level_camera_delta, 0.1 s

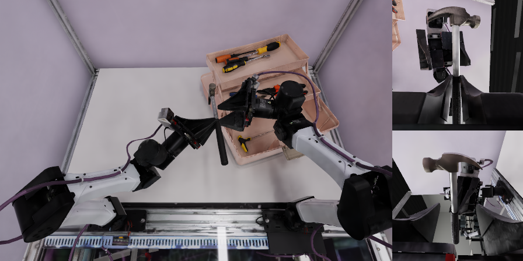R 62 537 374, -99 1 16, 0 100 -3, 71. L 32 534 343, 71 -27 65, -33 -94 -2, 16. Camera 858, -2 86 51, 100 2 0

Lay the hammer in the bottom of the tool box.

R484493506505502502501 L500500500500500500484
